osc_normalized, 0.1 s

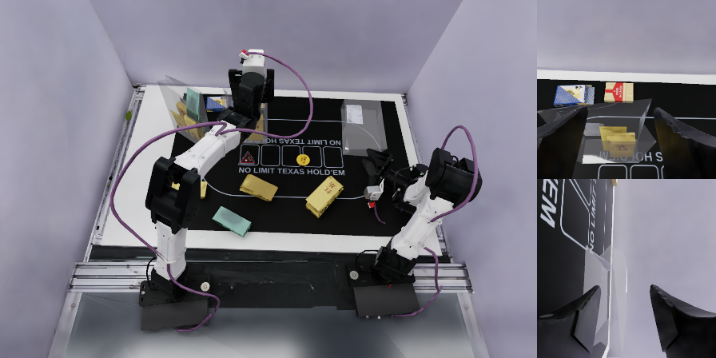R 381 -341 70, 65 76 -6, 5 4 100, 57. L 545 41 272, 98 -9 -19, -9 -100 4, 74. Camera -147 67 933, 48 -6 -88, -8 -100 2

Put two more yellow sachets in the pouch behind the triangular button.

[0.000, 0.000, 0.000, 0.000, 0.000, 0.000, -0.29, -0.105, 0.065, 0.014, 0.097, 0.089, -0.105, -0.71]
